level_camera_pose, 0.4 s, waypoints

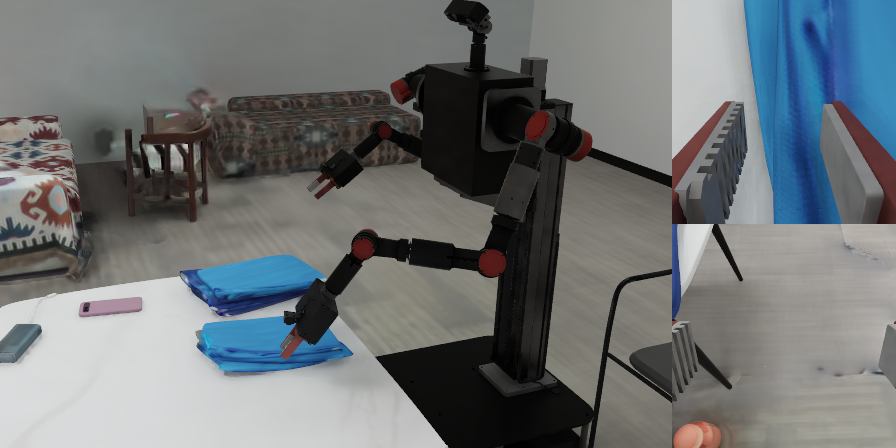R -66 716 2266, -75 61 -25, -32 -1 95, 70. L -111 839 1477, -58 81 -5, -11 -1 99, 28. Camera 888, 0 34 94, 100 0 0
R483679816425561475468499595070 L472710619442581495489499599028

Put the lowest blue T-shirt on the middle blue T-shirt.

R483679816424560475468499595070 L469700633442581494489500599041
